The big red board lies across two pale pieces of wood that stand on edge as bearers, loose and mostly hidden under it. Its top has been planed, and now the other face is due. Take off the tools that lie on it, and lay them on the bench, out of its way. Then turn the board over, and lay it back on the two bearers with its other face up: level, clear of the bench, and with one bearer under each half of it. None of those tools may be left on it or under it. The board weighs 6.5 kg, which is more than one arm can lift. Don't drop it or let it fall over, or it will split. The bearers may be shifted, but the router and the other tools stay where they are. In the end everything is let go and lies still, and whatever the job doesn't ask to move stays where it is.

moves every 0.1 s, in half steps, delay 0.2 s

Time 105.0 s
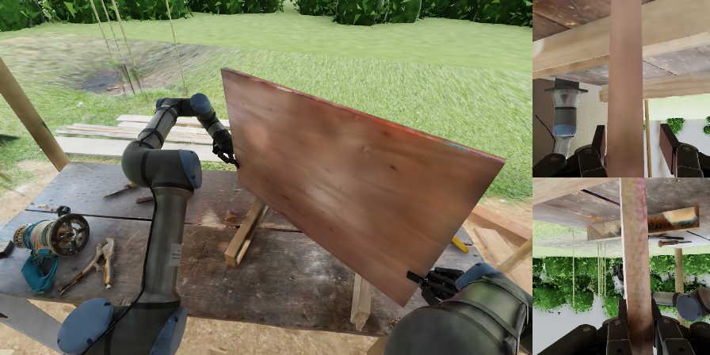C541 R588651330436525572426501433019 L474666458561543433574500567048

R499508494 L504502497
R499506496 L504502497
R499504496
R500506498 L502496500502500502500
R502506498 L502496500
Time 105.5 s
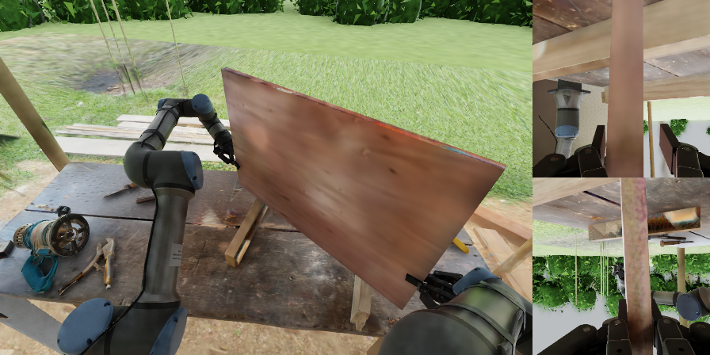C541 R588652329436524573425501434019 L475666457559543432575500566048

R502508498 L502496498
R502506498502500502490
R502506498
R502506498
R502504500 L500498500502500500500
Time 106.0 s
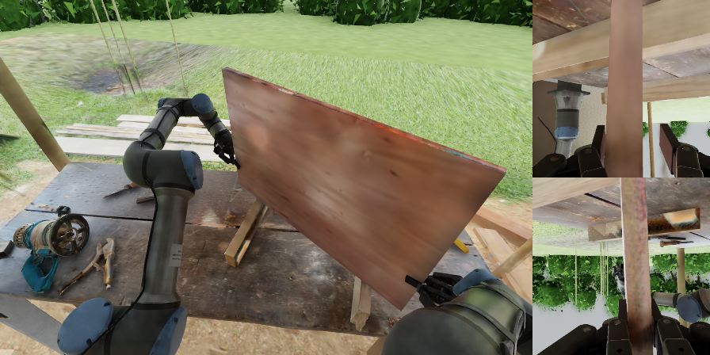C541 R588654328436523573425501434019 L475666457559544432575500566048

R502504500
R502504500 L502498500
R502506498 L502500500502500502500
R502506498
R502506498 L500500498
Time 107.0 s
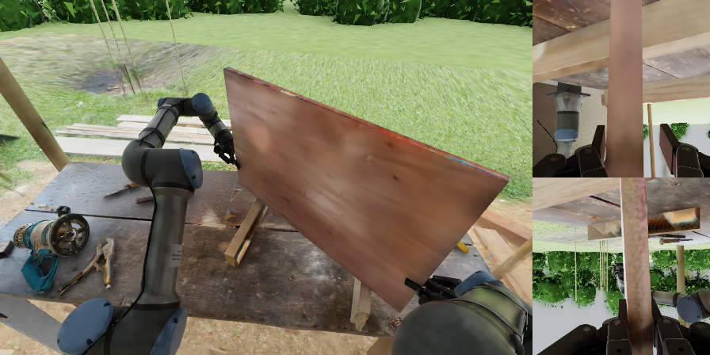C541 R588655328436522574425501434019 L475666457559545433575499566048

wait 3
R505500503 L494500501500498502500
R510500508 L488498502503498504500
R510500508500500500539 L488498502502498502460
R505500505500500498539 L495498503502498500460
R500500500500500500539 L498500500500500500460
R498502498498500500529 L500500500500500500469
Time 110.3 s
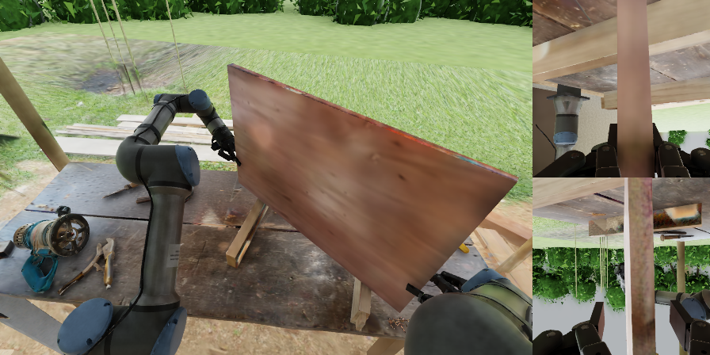C541 R590655328435519574425501434058 L474662456558549435574500567027

R500488502 L494490493502498500490
R502488502500496500500 L492492489
R502488502 L492492489502496500490
R502484502 L491490487
R500482502500496500500 L489490488500496500490
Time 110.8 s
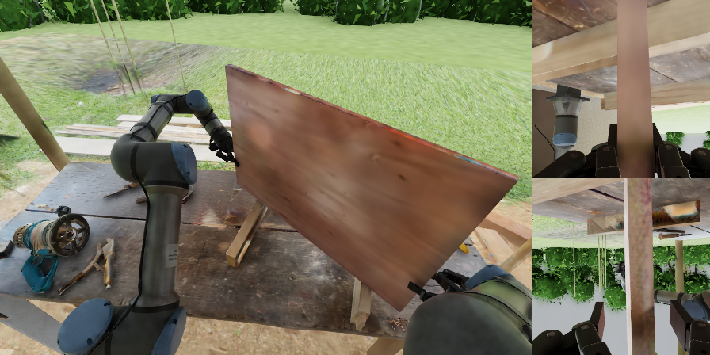C541 R591652328434519573426501433058 L472662454559550436573500568027

R500478502 L489490486
R502476502500494500500 L487490484500496500490
R502474502 L484490481500494500490
R503468504500494500500 L481490477500492500490
R500478502 L489490484
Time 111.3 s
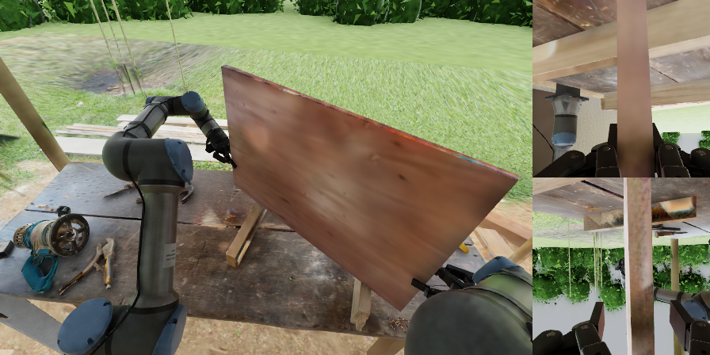C541 R591648329432519571428500431058 L469662451561549438571500570027

R500476502500494500500 L489490484
R502476502500494502500 L489492484502496500490
R503466504500494502500 L481492477500494500490
R502478502 L487492484
R500478502500496500500 L489490484500496500490
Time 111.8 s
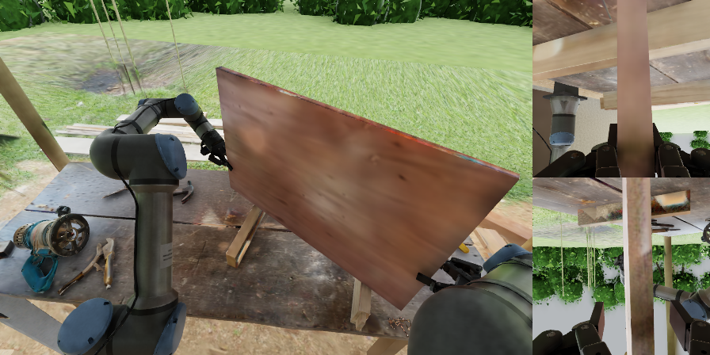C541 R592641329429519568431500428058 L465662447563550441568500573026

R502474502502494500500 L486492482502494500490
R503466504502492500500 L483490477502494500490
R503470504502494502500 L483492479500494500490
R501470504500494502500 L485490478500494500490
R503470504 L483492477500494500490
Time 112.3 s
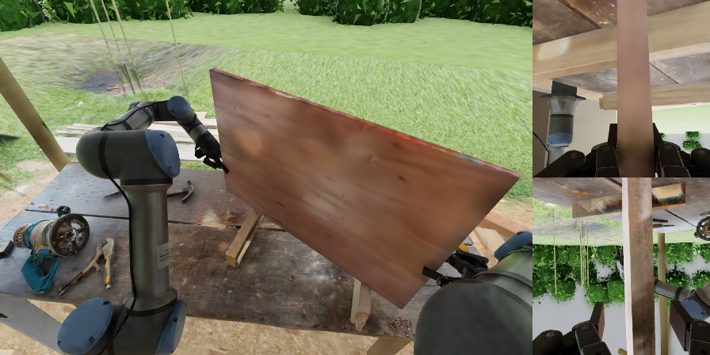C541 R592635330426518565434500425058 L461661443565550443566500575027

R503468504500494502500 L483492477500494500490
R503470504502494502500 L485492478500494500490
R501468504502492502500 L485492478500494500490
R501468504502494500500 L485492476500494500490
R503466504500494502500 L485492476500494500490
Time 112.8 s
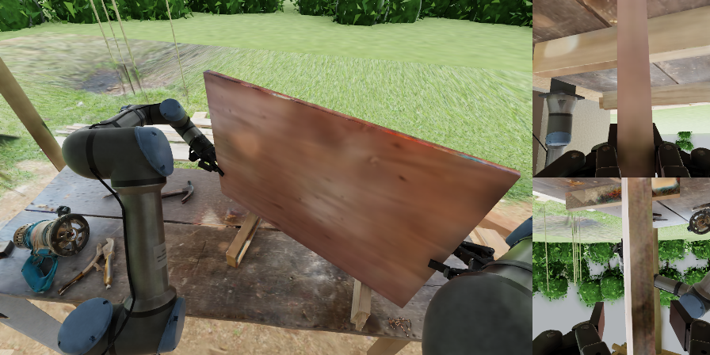C541 R593628330423516562437500422058 L457661438568550446563500578027

R503470504 L485492476500494500490
R503470504500494502500 L485492478500494500490
R501470504502494500500 L485494476500494500490
R503466504502492500500 L485494476500494500490
R503470504502494502500 L487492476502494500490
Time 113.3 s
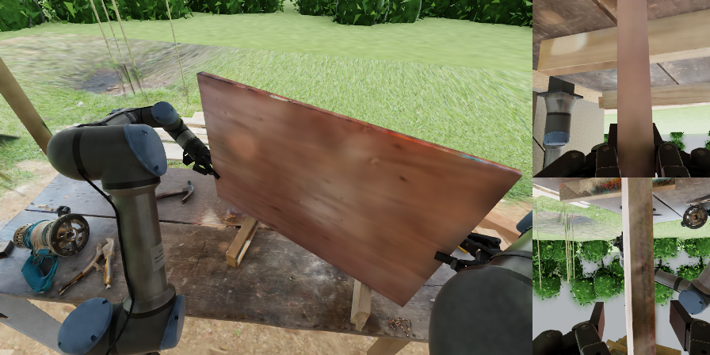C541 R594621331421515559441500420058 L453661433570550448559500581027

R503470504500494502500 L487492476500494500490
R503470504500494502500 L487492476500494500490
R503466504500494500500 L487494474500494500490
R503468504502494500500 L487494476500494500490
R503470504500494500500 L487494476500494500490
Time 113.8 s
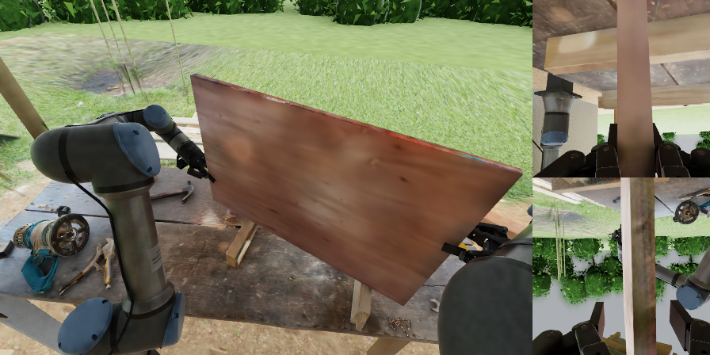C541 R594614332418514555444500417058 L450661428572550452556500583027

R503470504500494502500 L487494476500494500490
R503468504500494502500 L487494474500494500490
R503470504502494500500 L487494476500494500490
R503470505500494500500 L487494474500494500490
R503468505500494500500 L487494474500494500490
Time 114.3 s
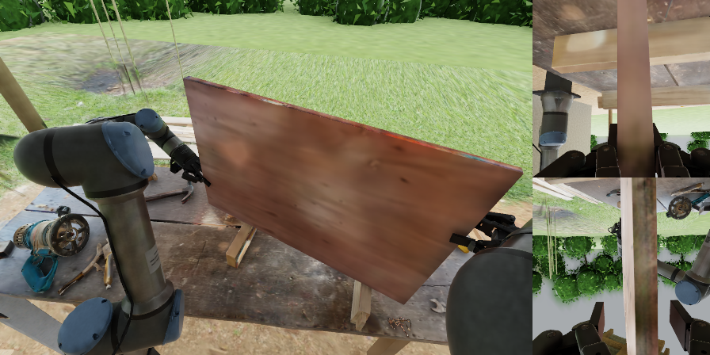C541 R595607333415514552448501415058 L447660423574550455552500585027

R503466504500494500500 L486494472500492500490
R503470504500494498500 L489494474500494500490
R503470504500494498500 L489494474500494500490
R503470504498494500500 L489494474500494500490
R503468504500494500500 L486496472500494500490
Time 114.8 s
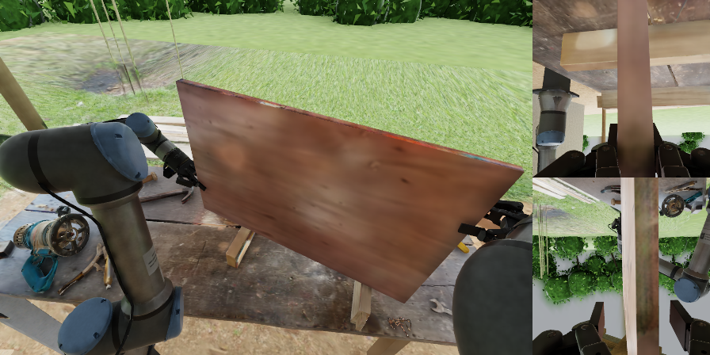C541 R596600334413515548452501412058 L443660417576550458548500588027

R503470504500494500500 L489496474500494500490
R503470505500494498500 L489496474500494500490
R503470504498494500500 L488496472500494500490
R503468504498494500500 L488496470500494500490
R503470504500494500500 L489496474500494500490
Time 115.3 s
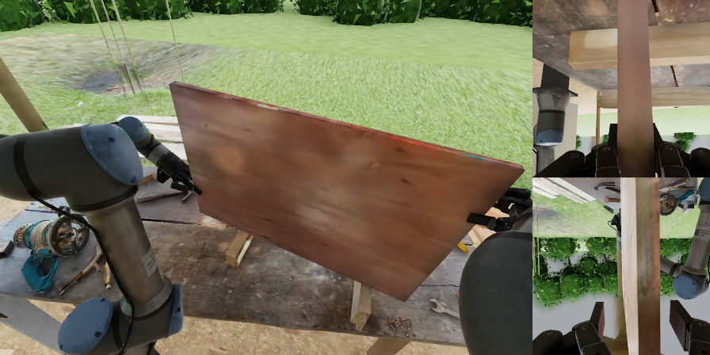C541 R596593334411516544456501410058 L440660411578550462544500590027

R503470505 L489496474500494500490
R503472504500494498500 L491496475500494500490
R503472504 L491496475
R503476504498494500500 L492496479500496502490
R503482504 L494496481500496500490
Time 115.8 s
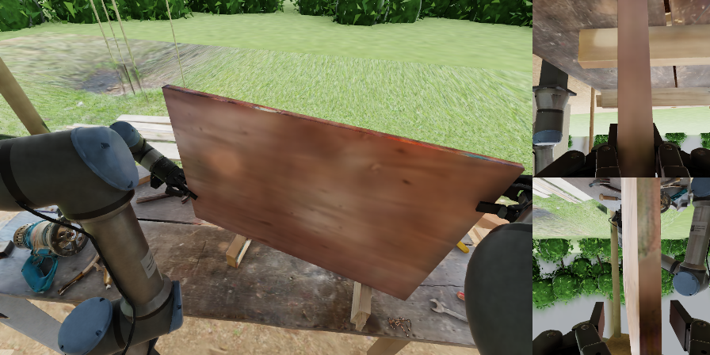C541 R597586335410517540460501408058 L438660405579550465540500592027

R503484504500496500500 L494496483
R502484502 L495496485500496500490
R500482502500496500500 L495496487
R500484502 L495498487500496500490
R500486502 L498498488
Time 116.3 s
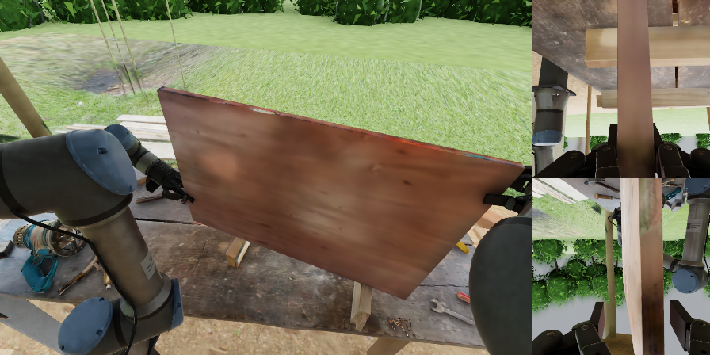C541 R598582336409517538462501408058 L436659401580551467538500592026

R502492502 L498496490
R498494502500498498500 L499498494
R496494503 L499502494
R495492503 L497506495500498498490
R494492501 L497504495
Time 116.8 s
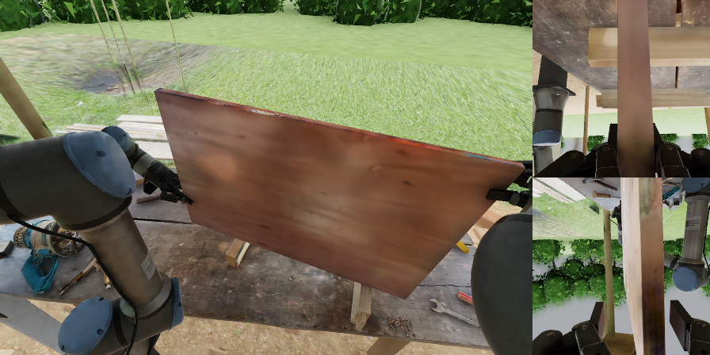C541 R598580336408517536463500407058 L435660400580550468537500593027

R494494501 L499504496
R494496501500498498500 L500502500
R494496501 L500504500
R494498501 L500504500
R494498501 L500504500
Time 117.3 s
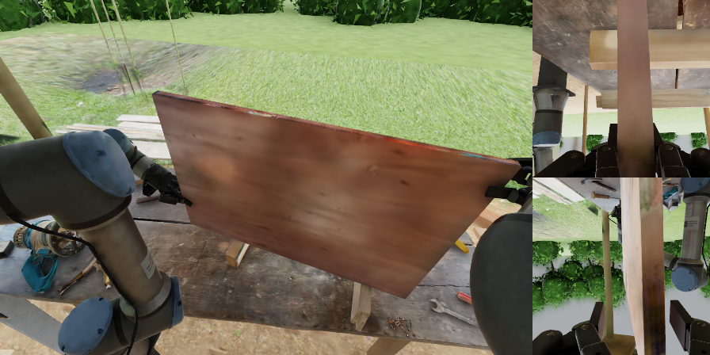C541 R597579337408518535464500407058 L435661399581550468536500593026

R494498501 L500504500
R494498501 L500506500498498498490
R494498501500500498500 L500506500
R494498501 L502506500
R496498501
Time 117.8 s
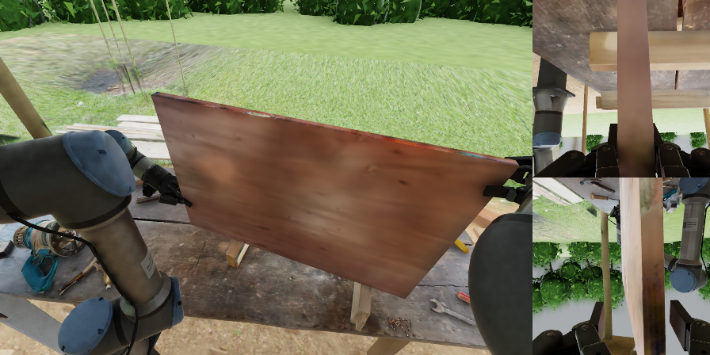C541 R596579337408518535464501407058 L434662399581550469536500593026

R496498501 L502504500499500496490
R496498501 L502504500
R494498501 L500506500
R494498501 L500504500
R496498501
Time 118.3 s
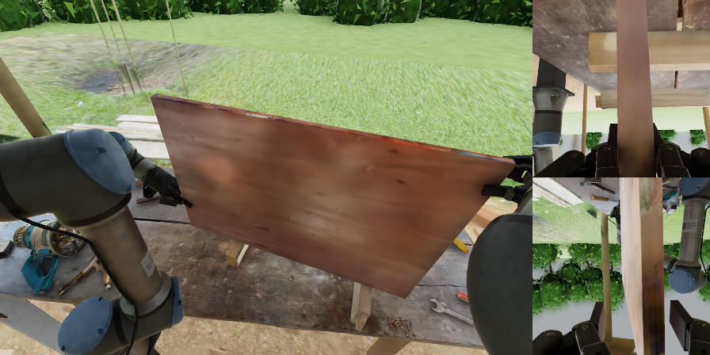C541 R595579337408519535464501407058 L434663399582549469536499593026

hold
hold
hold
L502502500498500500526
L502502500498500500526
L502500500498500500526
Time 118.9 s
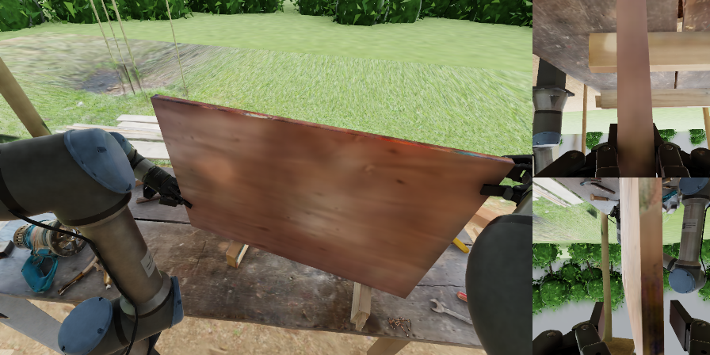C541 R595579337408519535464501407058 L434663399582548469536499593026

L500500500500500500518
L500500500500500500506
hold
hold
hold
